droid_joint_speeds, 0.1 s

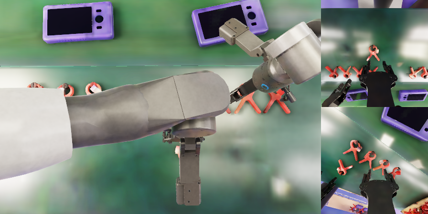R joints 97 35 -122 -85 119 58 -19, 441 -197 82, 2 3 -100, 56 -83 -1, 47. L joints -95 3 119 -82 -11 -16 -63, 324 -48 90, -14 -2 -99, 1 100 -2, 47. Camera 301 -3 696, 17 1 -99, 0 -100 -1

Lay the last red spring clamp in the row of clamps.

[0.04, 0.06, -0.01, 0.00, -0.07, 0.05, 0.09, 0.33, 0.02, -0.06, -0.01, 0.04, -0.02, 0.02, -0.01, 0.33]
